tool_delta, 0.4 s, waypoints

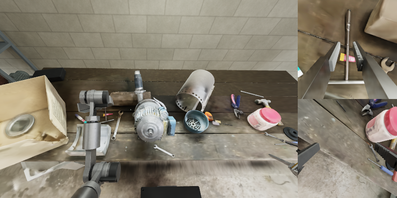R 614 547 119, 0 82 57, 79 -36 50, 92. L -288 641 391, -14 91 40, 94 0 33, 22. Camera 701, 2 81 59, 100 -2 0

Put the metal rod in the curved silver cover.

R500500500500500500500 L504501509500501502499
